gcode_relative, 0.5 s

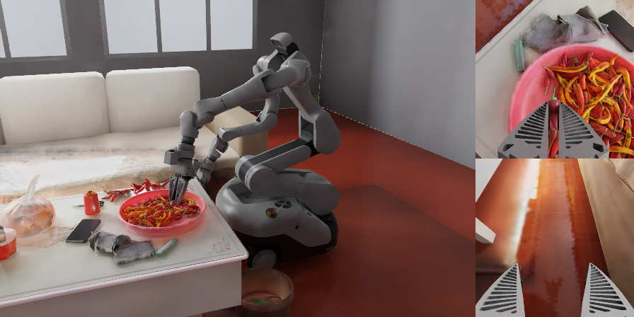R 436 -228 -184, 51 0 -86, 2 -100 2, 119. L 654 390 96, 30 21 -93, 55 -84 -1, 16. Base. Camera 948 1907 836, -33 -88 -34, -94 35 0

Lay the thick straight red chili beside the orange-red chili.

T2 G91 G1 X-1.7 Y-17.4 Z30.0 A-0.1 B-0.6 C0.2 S13.6
M100 (base) 0.1 -0.2 0.0
